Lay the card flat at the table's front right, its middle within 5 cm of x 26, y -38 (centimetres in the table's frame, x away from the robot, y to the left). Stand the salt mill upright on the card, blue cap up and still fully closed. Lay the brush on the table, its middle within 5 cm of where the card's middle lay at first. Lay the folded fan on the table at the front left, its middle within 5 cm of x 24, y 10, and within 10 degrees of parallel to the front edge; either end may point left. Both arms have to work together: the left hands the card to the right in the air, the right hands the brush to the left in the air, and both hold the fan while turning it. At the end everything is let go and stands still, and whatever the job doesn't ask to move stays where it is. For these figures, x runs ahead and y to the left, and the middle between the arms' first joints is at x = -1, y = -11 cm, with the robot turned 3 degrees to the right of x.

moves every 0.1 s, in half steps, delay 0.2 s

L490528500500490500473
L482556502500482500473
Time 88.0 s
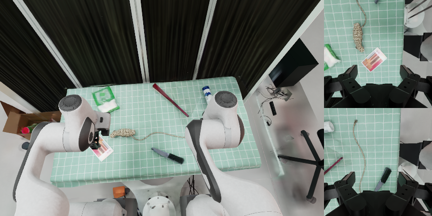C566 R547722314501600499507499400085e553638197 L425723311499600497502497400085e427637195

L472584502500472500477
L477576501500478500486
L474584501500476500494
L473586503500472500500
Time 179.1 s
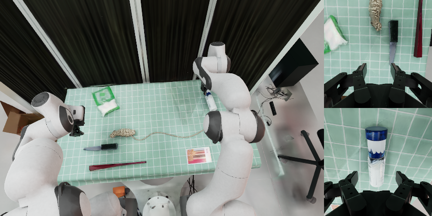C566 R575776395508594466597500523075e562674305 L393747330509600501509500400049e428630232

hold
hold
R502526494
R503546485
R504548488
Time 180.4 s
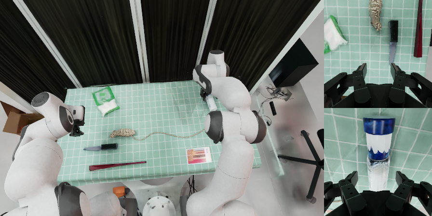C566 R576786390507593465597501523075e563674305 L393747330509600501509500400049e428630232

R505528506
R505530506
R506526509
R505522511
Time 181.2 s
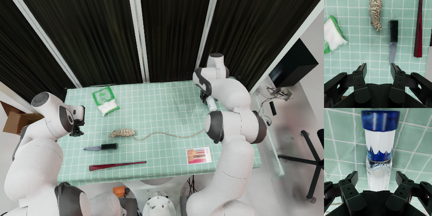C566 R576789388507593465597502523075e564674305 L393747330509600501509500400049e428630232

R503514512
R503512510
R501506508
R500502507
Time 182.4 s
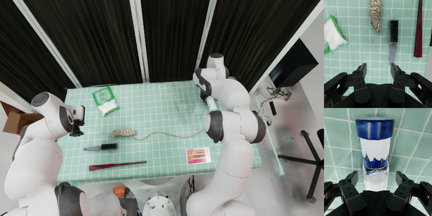C566 R577791390508594467597500522075e564675305 L393747330509600501509500400049e428630232

R500498497
R501498496
R501498496
R501498496
R500498497
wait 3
R500498500500500500460
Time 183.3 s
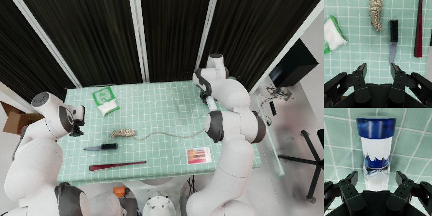C566 R576791390508594466597500522075e564675305 L393747330509600501509500400049e428630232

R500498500500500500460
R500498500500500500460
R501498498500500500460
R501498498500500500460
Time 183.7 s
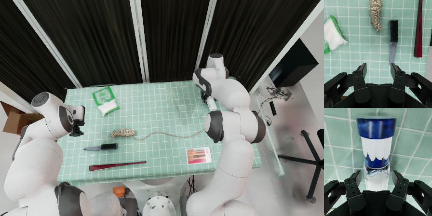C566 R576791390508594466597500522057e564675305 L393747330509600501509500400049e428630232

R501500498500500500460
R500500500500500500460
R500500500500498500460
hold
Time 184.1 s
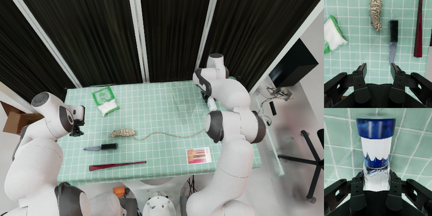C566 R576791390508594466597500522043e564675305 L393747330509600501509500400049e428630232

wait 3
R497476493504502498490
R497454488505506496490
R493438475513514489490
R490424463519520484490
R486424448526528477490
R482428433530532472490
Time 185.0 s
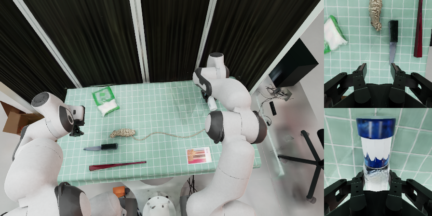C566 R576788389509594468598498519043e563672303 L393747330509600501509500400049e428630232

R480432422532536469490
R480436414535536468490
R482442411535536468490
R483446410536538470490
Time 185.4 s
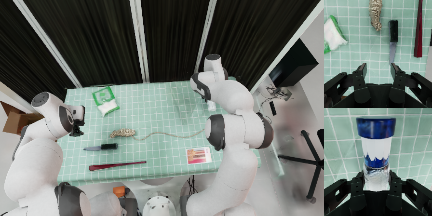C566 R574779384517596478599483503043e560658295 L393747330509600501509500400049e428630232

R483456407538538471490
R482464408538538471490
R479472406540538472490
R477478408539538473490
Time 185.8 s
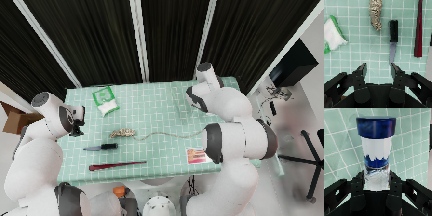C566 R571773374531594488593467482043e554647283 L393747330509600501509500400049e428630232

R476482407540536475490
R476484409539536476490
R475484411541536477490
R474484413541536477490
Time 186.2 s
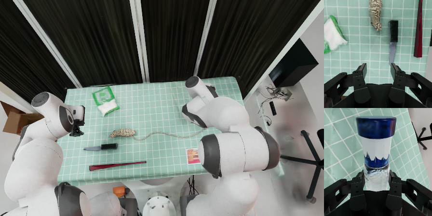C566 R569772362546589496581457460043e549641274 L393747330509600501509500400049e428630232

R476484414539538476490
R478484410537538475490
R481482410536538474490
R481480410536538474490
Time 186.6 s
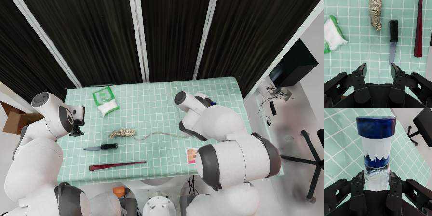C566 R565772351558582503566456439043e546637267 L393747330509600501509500400049e428630232

R480480412536538474490
R478480413537536472490
R480482414537536472490
R480482414535536471490
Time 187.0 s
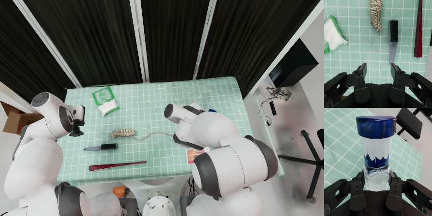C566 R562772339570572503546459421043e543636264 L393747330509600501509500400049e428630232

R482484416535536471490
R482486416535538471490
R480492412534540473490
R476498409531540473490
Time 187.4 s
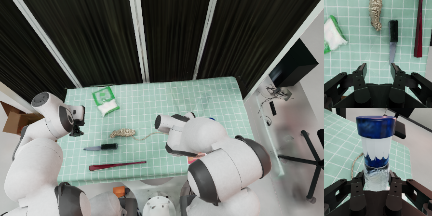C566 R559770328580559502526468409043e539636263 L393747330509600501509500400049e428630232

R476500409531540473490
R476502409531540473490
R477506415529540474490
R479508423526536474490
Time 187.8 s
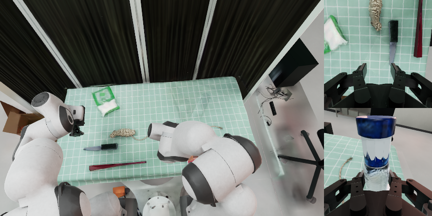C566 R556768317588548497506483402043e535637264 L393747330509600501509500400049e428630232

R484508447517528483490
R486514461512522487490
R487518466510520490490
R490524473507516493490
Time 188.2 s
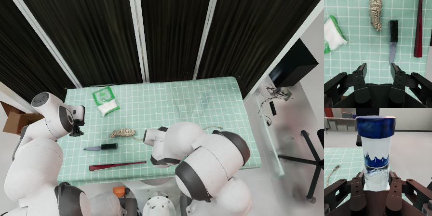C566 R553769307592539490491495401043e531640267 L393747330509600501509500400049e428630232

R491526479505512493490
R490526483502510497490
R490518486501508498490
R492518487501508498490
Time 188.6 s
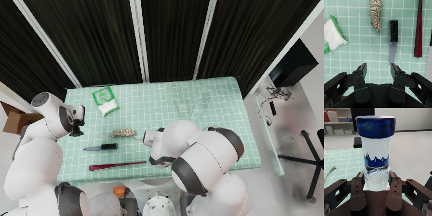C566 R553772305592536487487499401043e528642270 L393747330509600501509500400049e428630232

R492520487501508498490
R492522487500508500490
R494524488500506500490
R493520490500506500490
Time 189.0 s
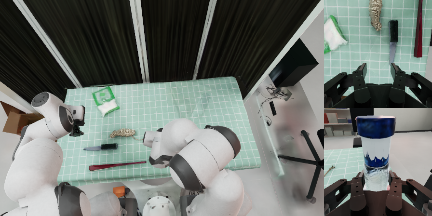C566 R553775305593535487486500401043e527644273 L393747330509600501509500400049e428630232

R493516490502506501490
R493512490502506501490
R493510490502506501490
R493508490502506501490
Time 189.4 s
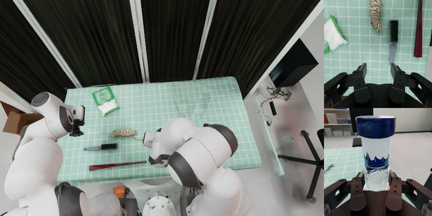C566 R553776305593534486485499401043e526645274 L393747330509600501509500400049e428630232

R493508490502506501490
R494508491
R497506493
R500504497
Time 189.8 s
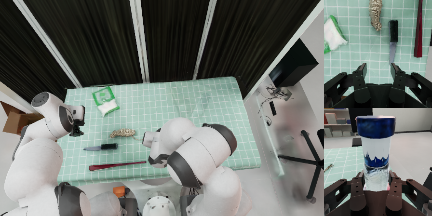C566 R552777304593534485484500401043e526646275 L393747330509600501509500400049e428630232

hold
hold
hold
hold
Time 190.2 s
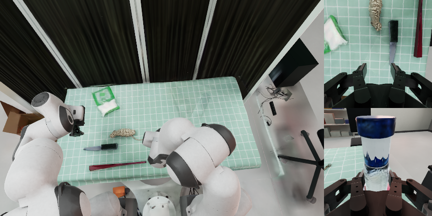C566 R552777303592535484483500402043e525646275 L393747330509600501509500400049e428630232

hold
R500500500499498502530
R500500500499498502530
R501500498499498502530
R501498498499498502521
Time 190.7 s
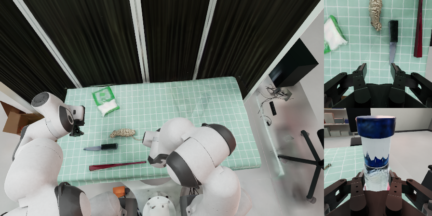C566 R552777304592535484483500402047e525646275 L393747330509600501509500400049e428630232

R501498498499498502513
hold
hold
hold
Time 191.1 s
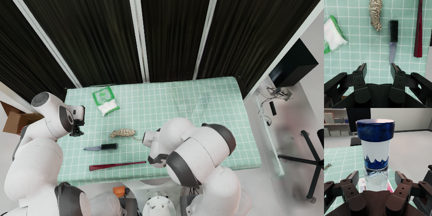C566 R552777304592535484483500402072e525646275 L393747330509600501509500400049e428630232

hold
hold
hold
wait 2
R479492505
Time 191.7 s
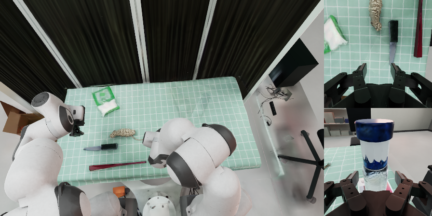C566 R552777303592535484483499401072e525646274 L393747330509600501509500400049e428630232

R460486508
R443476511
R432468513
R432450513499504494500
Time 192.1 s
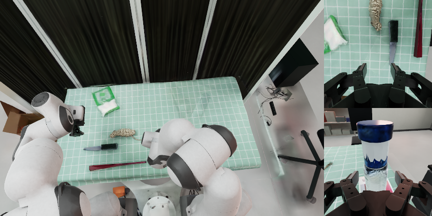C566 R550777304592537486485500401072e525645273 L393747330509600501509500400049e428630232

R433438511499506494500
R437418509499506494500
R440404509498506496500
R458424504498506496500
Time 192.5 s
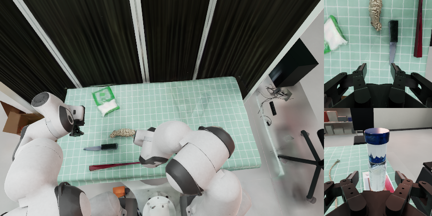C566 R540771306592537487486500401072e524644270 L393747330509600501509500400049e428630232

R476450500498506496500
R491476496496506495500
R499490492496508495500
R499496492495508494500
